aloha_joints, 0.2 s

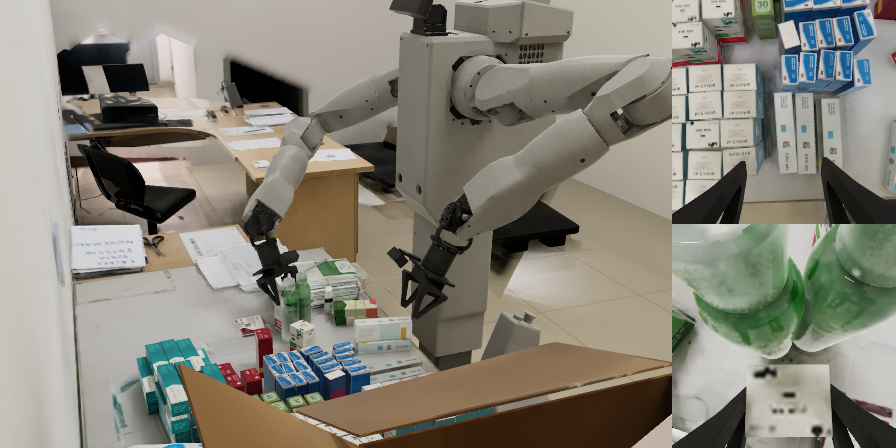R joints -54 -35 87 87 -18 -16 52, 495 27 86, -18 55 -82, 95 31 0, 50. L joints 34 108 -76 -132 100 15 -24, 339 450 231, 49 -2 -87, -3 -100 0, 52. Camera 960 1702 925, -32 -88 -34, -94 34 0
[0.588, 1.877, -1.322, -2.302, 1.749, 0.267, -0.427, 0.58, -0.940, -0.618, 1.514, 1.510, -0.310, -0.286, 0.902, 0.55]

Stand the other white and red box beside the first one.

[0.588, 1.877, -1.322, -2.302, 1.749, 0.267, -0.427, 0.58, -0.963, -0.622, 1.500, 1.518, -0.320, -0.298, 0.928, 0.50]
